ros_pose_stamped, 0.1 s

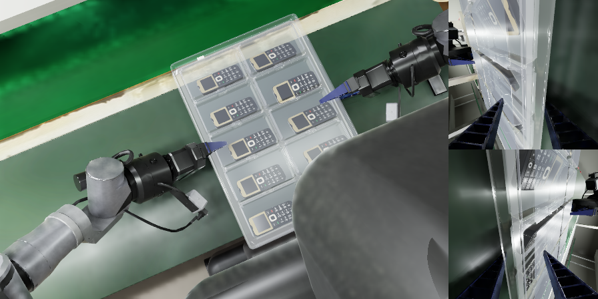R 278 -244 37, -1 83 -56, 0 56 83, 56. L 275 41 36, 2 -83 -56, 0 56 -83, 58. Camera 145 78 899, 14 -6 -99, -39 -92 0
right_pose: {position: {x: 0.2776, y: -0.2443, z: 0.0366}, orientation: {x: 0.003, y: -0.884, z: -0.467, w: 0.004}}
right_gripper: {position: 0.0563}
left_pose: {position: {x: 0.2749, y: 0.0406, z: 0.0356}, orientation: {x: -0.006, y: 0.884, z: -0.467, w: 0.007}}
left_gripper: {position: 0.0583}

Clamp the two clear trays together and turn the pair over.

right_gripper: {position: 0.0523}
left_pose: {position: {x: 0.2748, y: 0.0406, z: 0.0356}, orientation: {x: -0.006, y: 0.884, z: -0.467, w: 0.007}}
left_gripper: {position: 0.0542}
